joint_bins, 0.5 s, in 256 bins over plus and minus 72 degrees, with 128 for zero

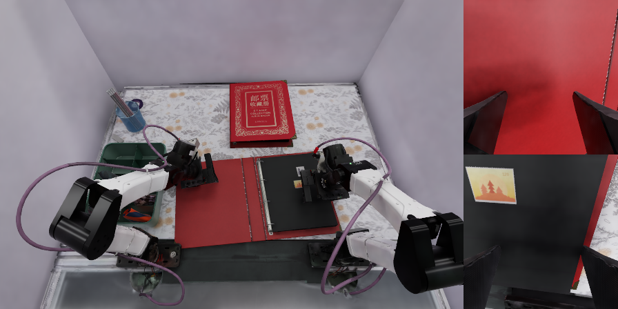R joints 9 69 33 -40 -5 4, 182 -258 39, 25 12 -96, 11 -99 -9, 92. L joints -26 82 36 -11 9 -34, 252 135 36, 42 -36 -83, 1 -91 40, 80. Camera -128 21 852, 52 2 -86, 0 -100 -2

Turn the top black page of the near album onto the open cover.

115 106 139 109 104 125 253 128 128 128 128 128 128 221
